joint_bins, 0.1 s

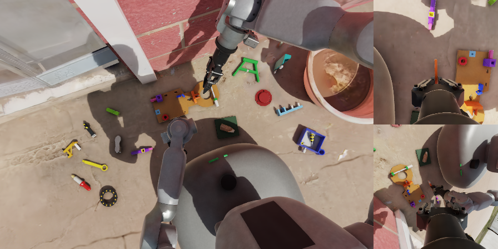R joints 40 76 -113 60 -85 30 65, 459 -17 331, -43 47 -77, -76 27 59, 32. L joints 55 -78 -1 -83 -109 -31 -78, 342 113 40, 0 -1 -100, 100 6 0, 8. Camera 312 99 1142, 5 -2 -100, -32 -95 0

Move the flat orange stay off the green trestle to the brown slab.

128 128 128 128 128 128 128 85 128 127 128 132 127 129 131 0
